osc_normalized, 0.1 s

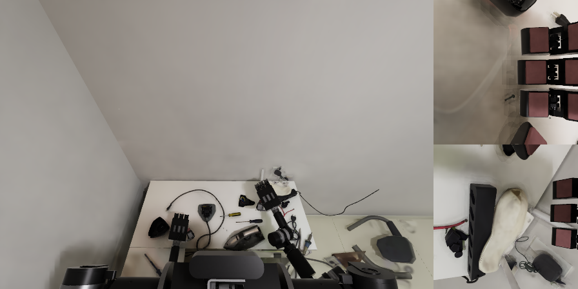R 621 -274 147, 41 72 -57, 89 -45 7, 66, tips -27 91 162, -18 158 184, -23 181 160, -21 200 131. L 460 254 20, 50 -72 -49, -78 -62 12, 13, tips -17 -100 155, -33 -108 130, -40 -130 108, -39 -148 83. Camera -51 12 1410, 68 2 -73, 1 -100 -2

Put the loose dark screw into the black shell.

[0.000, 0.000, 0.000, 0.000, 0.000, 0.000, -0.11, 0.000, 0.000, 0.000, 0.000, 0.000, 0.000, 0.000, 0.000, 0.000, 0.000, 0.000, 0.000, 0.008, -0.001, -0.005, 0.000, 0.011, -0.031, 0.80, 0.000, 0.000, 0.000, 0.000, 0.000, 0.000, 0.000, 0.000, 0.000, 0.000, 0.000, 0.000]
